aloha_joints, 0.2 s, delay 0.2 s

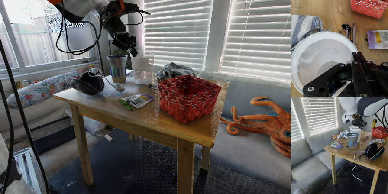R joints 11 0 18 -116 -43 97 -57, 515 84 145, 15 -69 -71, -98 -18 -3, 5. Camera 102 -429 226, 62 68 -39, 73 -68 -2
[0.184, -0.003, 0.320, -2.017, -0.754, 1.698, -0.992, 0.06]

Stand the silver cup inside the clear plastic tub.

[0.181, 0.028, 0.317, -2.000, -0.761, 1.688, -0.992, 0.27]
